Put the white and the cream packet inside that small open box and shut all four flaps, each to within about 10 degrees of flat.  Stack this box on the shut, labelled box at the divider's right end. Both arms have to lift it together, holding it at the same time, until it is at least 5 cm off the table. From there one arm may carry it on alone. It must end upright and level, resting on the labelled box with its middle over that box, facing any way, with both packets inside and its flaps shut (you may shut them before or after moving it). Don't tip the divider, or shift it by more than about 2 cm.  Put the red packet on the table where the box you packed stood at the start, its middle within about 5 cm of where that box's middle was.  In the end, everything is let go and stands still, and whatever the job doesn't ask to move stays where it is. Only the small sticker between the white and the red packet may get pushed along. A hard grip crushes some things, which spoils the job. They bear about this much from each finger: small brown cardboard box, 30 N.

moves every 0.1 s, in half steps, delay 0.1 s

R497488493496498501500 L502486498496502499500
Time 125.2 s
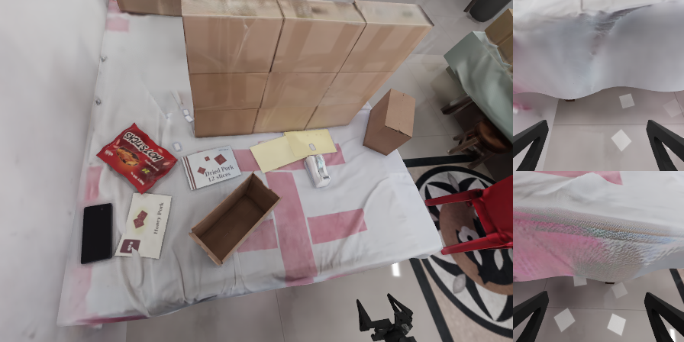C563 R627683235495551586597484516099e654661120 L493687204478556580597513518099e509662088

R495472487493498503500 L511472498495504497500
R491434476491496504500 L516428499495506495500
R487410463485492505500 L517402497491508494500
R490382461487492503500 L515372505493508494500
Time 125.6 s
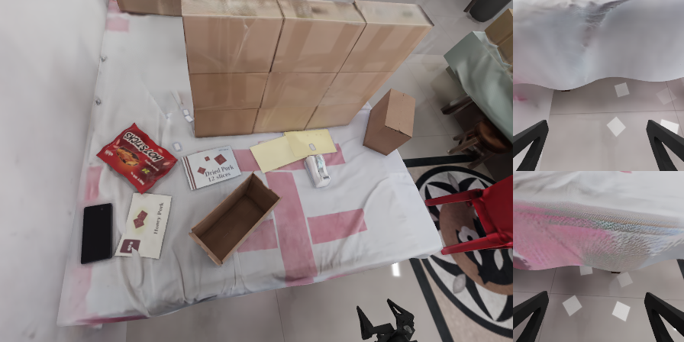C563 R624680229491562578597489520099e654661119 L497684201483566574599509514099e508661089

R492374460485494503500 L511360506493508494500
R486370460487492505500 L515358505493510494500
R487362467491492506500 L515362499491508494500
R493366466493492503500 L516364501493510496500
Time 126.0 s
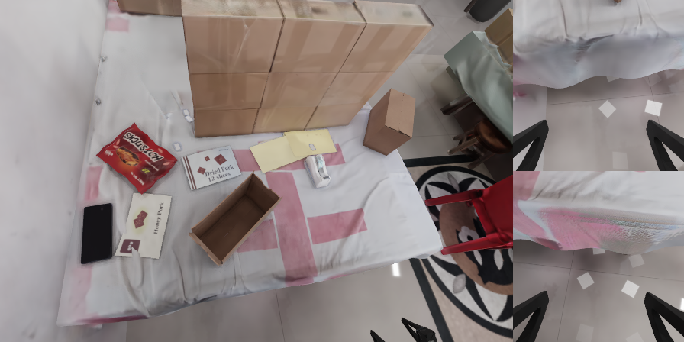C563 R620659217483578561596499528099e661656126 L502659199494578562600502506099e499656099

R493370464494492501500 L520368504495512497500
R494374462495492497500e757280667 L523372507494516501500e250322572
R514380452496482472500e741208684 L507382497489524522500e249266578
R502378443494480478500e637214654 L515384499490526520500
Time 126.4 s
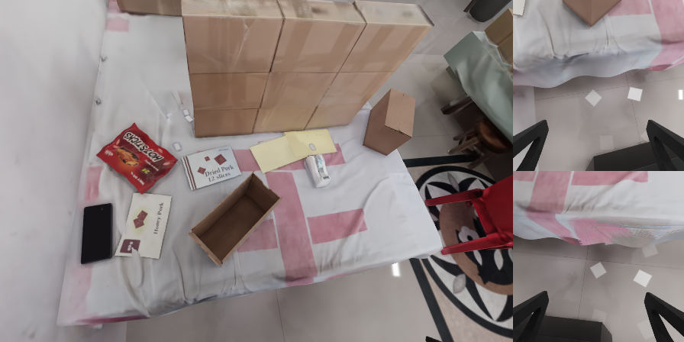C563 R619640211479582553596507528099e680637143 L507638200505583556600494500099e477638112

R488382440495480485500 L548388506492530511500
R488390448499482487500 L548402506492526507500e457338569
R486408450493486492500e505338546 L524408503494518511500e469348549
R495428466500490492500 L505432503496510509500
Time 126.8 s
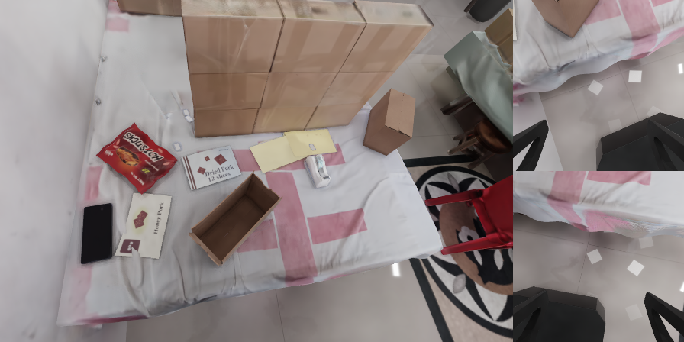C563 R617617199481589541593503536099e696590166 L515615201511588547598498481099e458601127

R498444481505492495500 L510462502497508505500
R499482484 L508492500
R501490494 L502494502
R503496496
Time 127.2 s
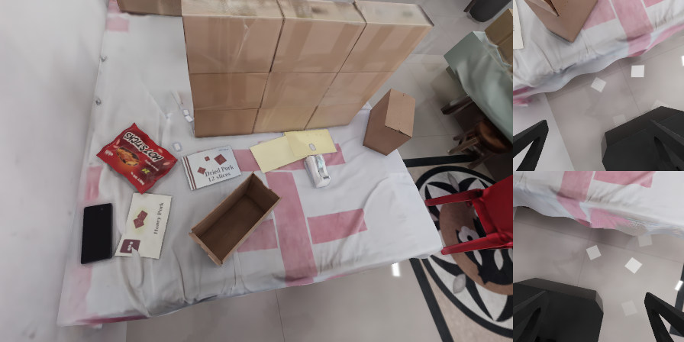C563 R616611197481589542592501539099e695578168 L516610200511588545597499478099e456591130

R503496496
R503496496
R503494496
R502496498
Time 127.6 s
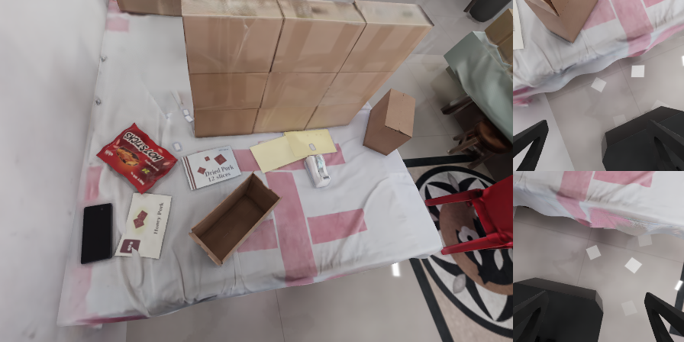C563 R617611197481589542592501539099e696578168 L516610200511589545597499478099e456590130

R500496500
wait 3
B504498501
B509496503
B513493505
B517491506
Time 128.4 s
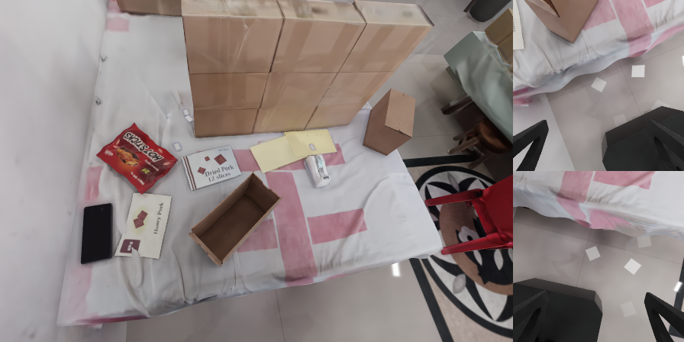C563 R617610198481588543592500540099e696578169 L516610201511589545598500478099e456590131

B518491507
B519491507
B518491507
B518491507
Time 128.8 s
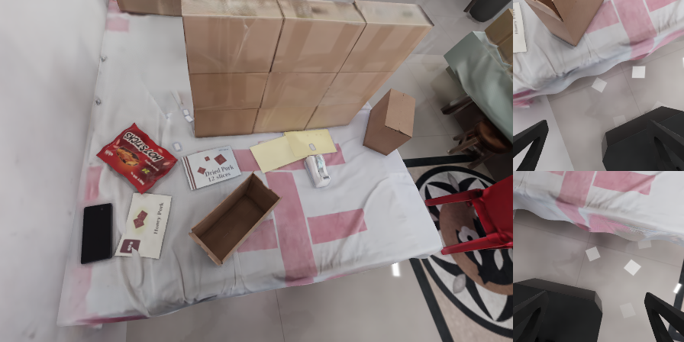C563 R616610203481588542591500541099e696578175 L515610205510589545598500479099e457590134

B518490507
B518490507
B519490507
B519490507
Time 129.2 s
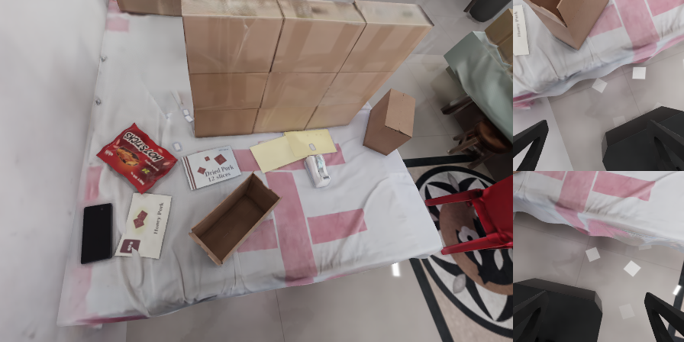C563 R615610209480588542591500542099e695578182 L515610209509589546598500481099e457590137

B519491507
B519491507
B518491507
B518491507
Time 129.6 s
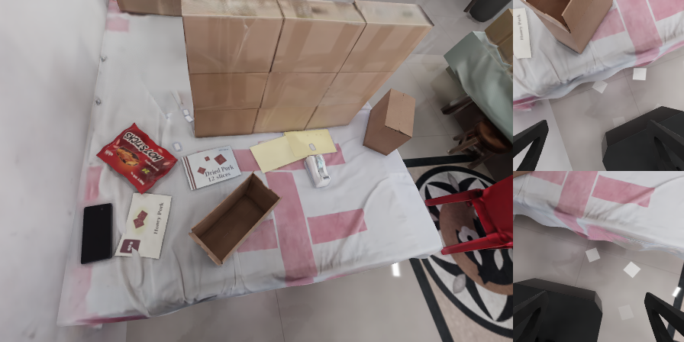C563 R614610214479588542590500544099e695578189 L514610213509589546598500482099e457590140

B518490506
B518490507
B518490507
B519490507
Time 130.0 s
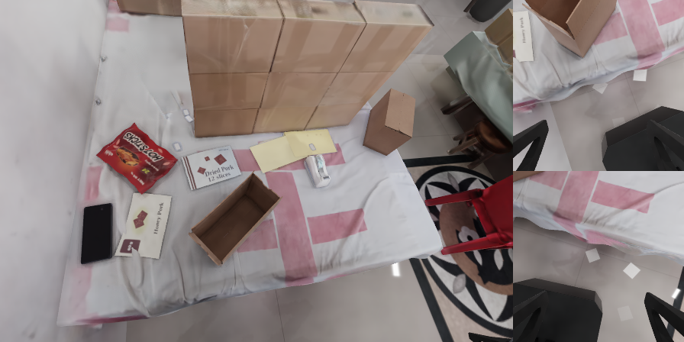C563 R613610219479588541589500545099e694578195 L513610217508589546599500484099e457590143

B519491507
B519491507
B518491507
B518491507
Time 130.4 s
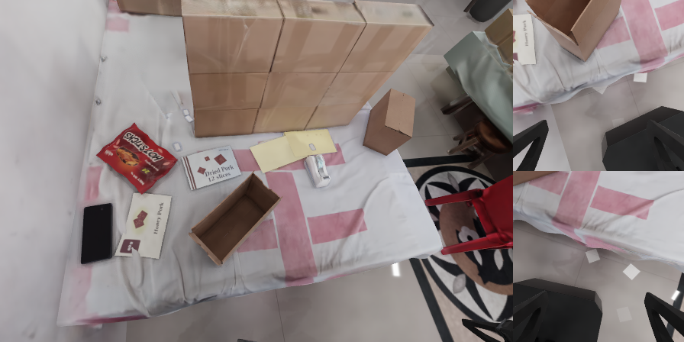C563 R612610224478588541589500546099e693578201 L512610220507589546599500485099e457590146

B518490507
B518490506
B518490507
B519490507
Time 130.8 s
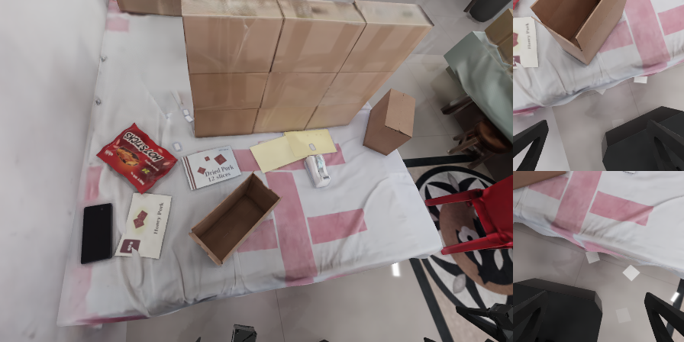C563 R611610229478588541588500547099e693578207 L511610224507589546599500486099e457590149

B519491507
B519491507
B518491507
B518490507
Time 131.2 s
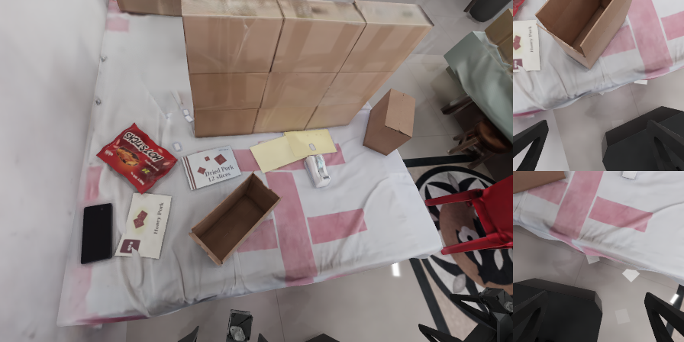C563 R610610234477588541587500549099e692578214 L510610228506589546599500488099e457590152

B518490507
B518490507
B518490507
B518491506
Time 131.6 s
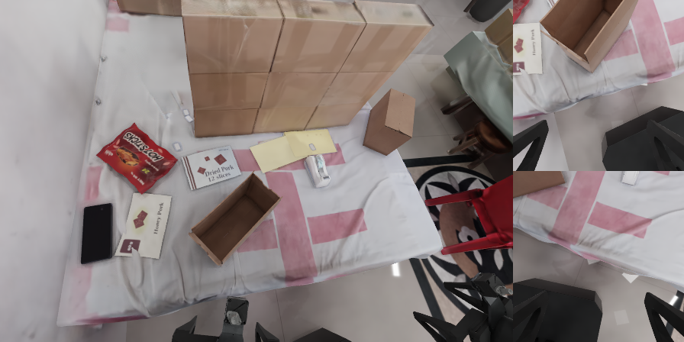C563 R609610240476588540587500550099e691578221 L508610232505589546599500489099e457590155

B518491506
B519491507
B519490507
B519490507
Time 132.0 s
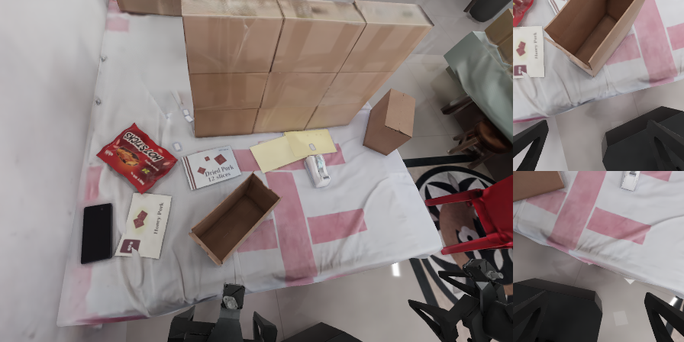C563 R607610245476588540586500551099e690578226 L507610235505589546600500491099e457590158

B518490507
B518490507
B518491507
B518491507
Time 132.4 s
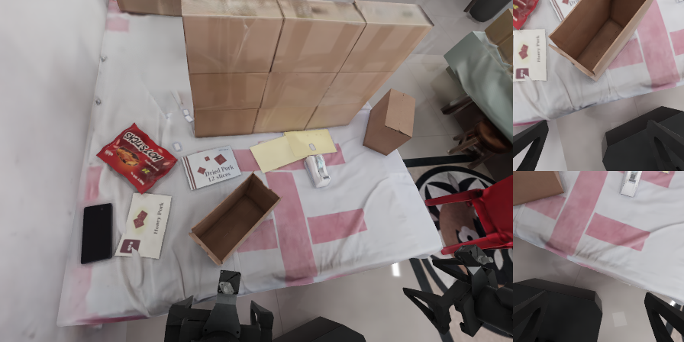C563 R606610250475588540585500552099e689578233 L506610239504589546600500492099e457590161

B518491507
B518490507
B519490507
B519490507
